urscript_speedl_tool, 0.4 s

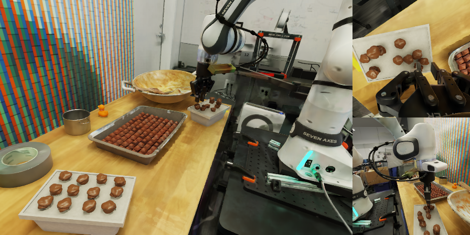R 141 303 838, -1 100 0, -78 -1 -63, 24. Camera 417, 5 44 90, 99 -11 0

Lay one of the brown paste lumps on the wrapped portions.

speedl(in_tool([0.001, -0.001, -0.001, 0.00, 0.00, 0.00]), a=5)
rq_move(181)
